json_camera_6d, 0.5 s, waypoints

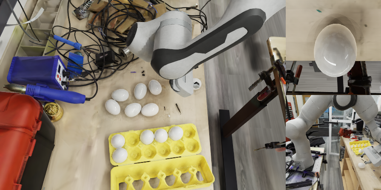R 183 -70 731, 76 34 55, 7 -89 45, 67. Camera 711, 1 -45 -89
{"arm": {"position": [0.183, -0.070, 0.731], "rotation": [-0.642, 0.303, 0.704, 0.073, -0.890, 0.450], "gripper": 0.067}}

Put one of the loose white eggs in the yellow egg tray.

{"arm": {"position": [0.177, -0.049, 0.780], "rotation": [-0.647, 0.293, 0.704, 0.081, -0.892, 0.446], "gripper": 0.067}}
